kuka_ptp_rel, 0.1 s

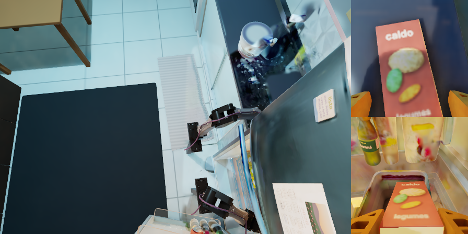R joints -35 81 38 25 -26 -8, 376 -366 87, 95 -12 -28, -13 -99 0, 47. L joints 4 107 83 -27 5 5, 497 205 47, 64 -5 -77, -7 -100 1, 70. Camera -166 -89 1248, 4 31 -95, 99 -11 0

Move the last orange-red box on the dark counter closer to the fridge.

R: GRIP(36.7)
L: PTP_REL {A1 -0.08, A2 -0.01, A3 0.04, A4 0.11, A5 -0.19, A6 -0.09}
L: GRIP(61.9)
